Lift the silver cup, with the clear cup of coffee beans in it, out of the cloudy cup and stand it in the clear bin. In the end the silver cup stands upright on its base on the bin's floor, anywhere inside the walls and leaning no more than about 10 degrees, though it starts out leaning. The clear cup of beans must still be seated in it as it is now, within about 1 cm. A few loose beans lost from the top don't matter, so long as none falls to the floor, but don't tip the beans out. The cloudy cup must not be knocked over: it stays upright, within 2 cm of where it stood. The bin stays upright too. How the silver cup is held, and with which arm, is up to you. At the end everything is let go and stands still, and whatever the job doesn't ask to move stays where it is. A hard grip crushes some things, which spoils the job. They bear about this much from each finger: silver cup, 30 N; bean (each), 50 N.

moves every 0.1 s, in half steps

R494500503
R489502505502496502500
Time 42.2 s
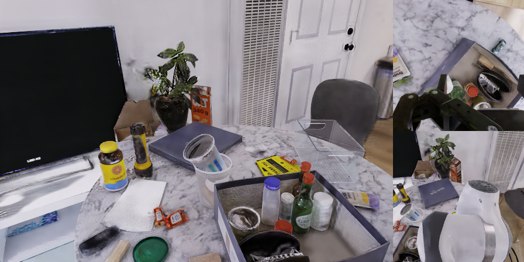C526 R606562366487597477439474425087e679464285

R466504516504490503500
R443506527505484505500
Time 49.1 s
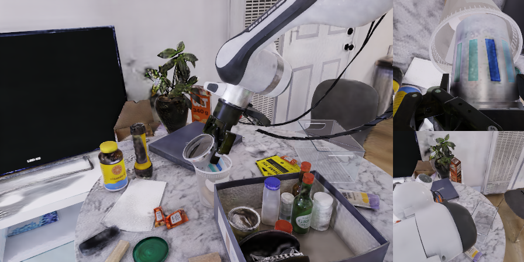C526 R503608414458590486529498404082e600490350

R496494497
R491490495
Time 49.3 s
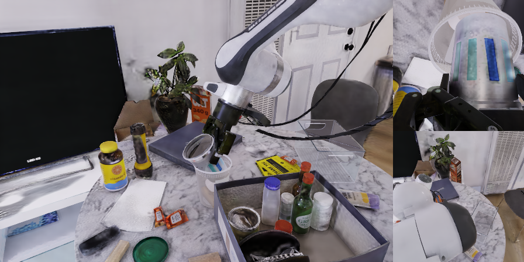C526 R503608414458590486529498404082e600490350

R489488495
R485484496
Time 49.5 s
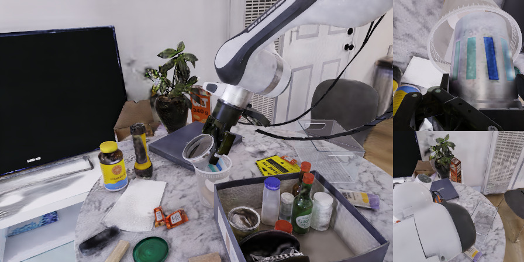C526 R502608413459590486529499404082e600490349

R483480496
R486474498
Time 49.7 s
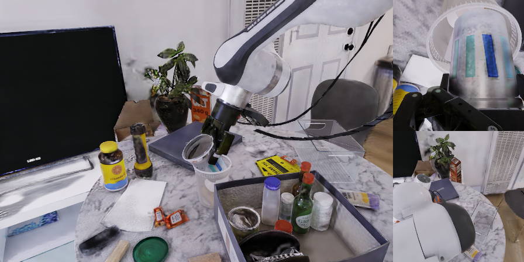C526 R501607413458590486530499405082e600490349

R488468499
R498462504497502506500
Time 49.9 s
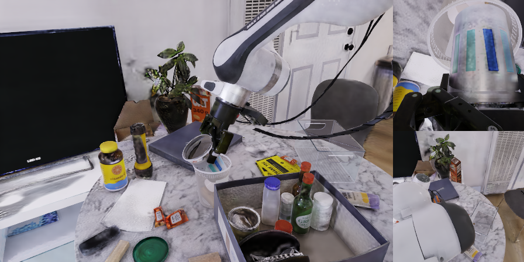C526 R500606413458590486530499405082e600490349

R509456507495502511500
R521452510492500519500
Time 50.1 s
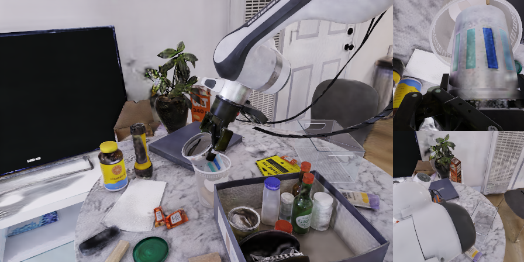C526 R500604414456589487529500404082e601489349

R535446510491498527500
R539436507491498527500
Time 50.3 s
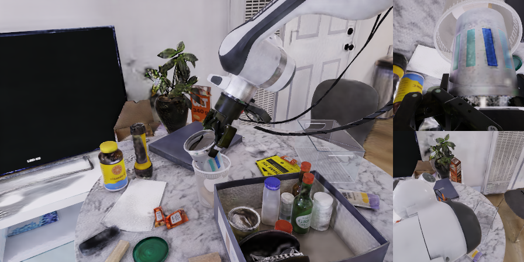C526 R502602416450585485528500404082e603487350

R541426503491498527500
R528410495492498519500
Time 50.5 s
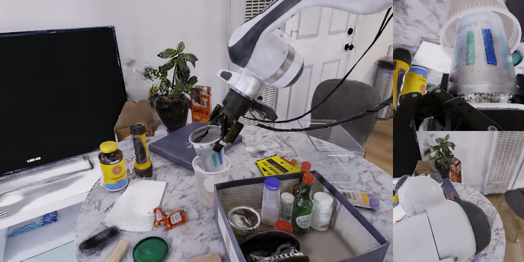C526 R505598418445582485528501404082e607485351

R516398486493496513500
R508394479495496509500
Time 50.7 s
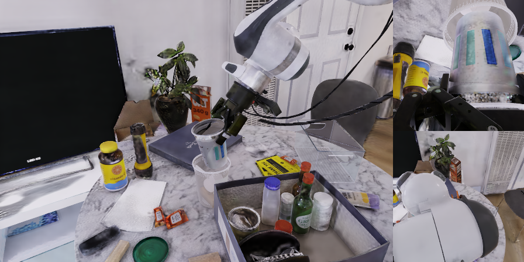C526 R506593419443580485528502404082e610482350

R503398477495496507500
R505420477494496503500
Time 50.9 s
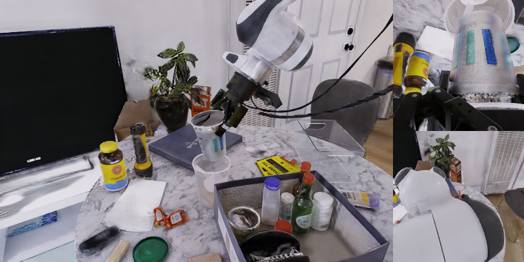C526 R506586418441579485529503404082e611480348

R508440481494498501500
R510464485494498499500
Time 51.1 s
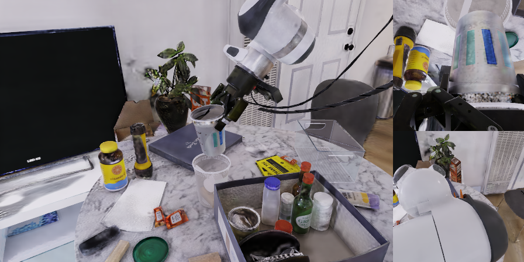C526 R505583417440579485529503404082e612478347

R510478487494498499500
R511484489494498497500
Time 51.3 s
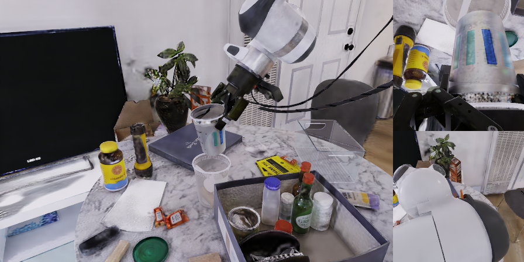C526 R506582417440579484529503404082e613478347

R509484489494498497500
R509482491494498499500
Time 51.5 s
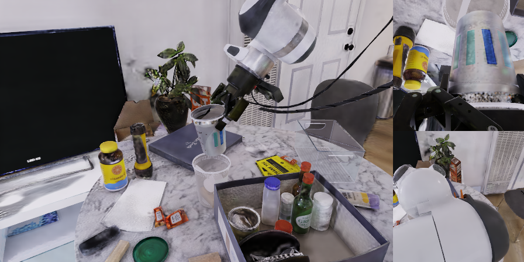C526 R506583417441579484529502404082e613478347

R507482491494498499500
R507482493
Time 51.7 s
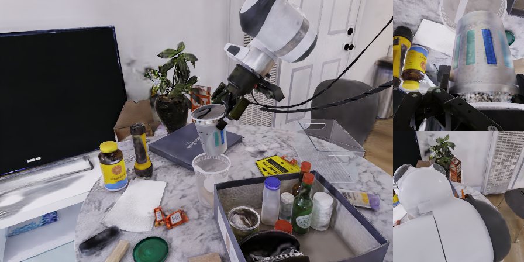C526 R506582416441579483529501404082e613477347

R503486496
R502490496
